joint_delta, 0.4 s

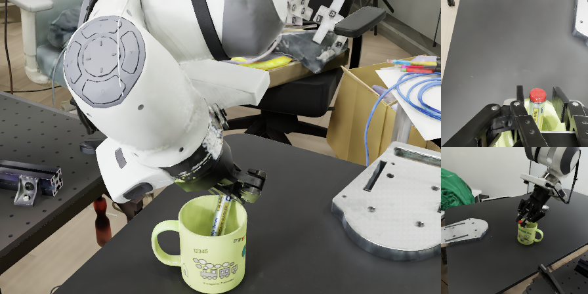R joints 3 20 10 -147 82 144 22, 375 185 111, -2 64 -77, 100 4 0, 36. Camera 658 -344 551, -41 74 -53, 87 49 0

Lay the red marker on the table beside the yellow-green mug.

R498500500499496498503464
